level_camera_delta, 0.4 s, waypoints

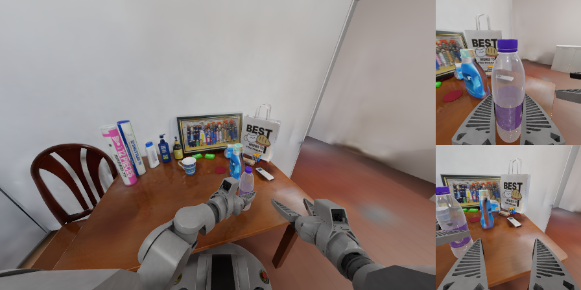R 289 425 333, 1 39 92, 100 -1 -1, 119. L 134 437 407, 62 35 70, 75 0 -67, 67. Base. Camera 592, 0 46 89, 100 -1 0

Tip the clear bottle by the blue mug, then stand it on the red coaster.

R500500500 L499470503501500499492 B500500500
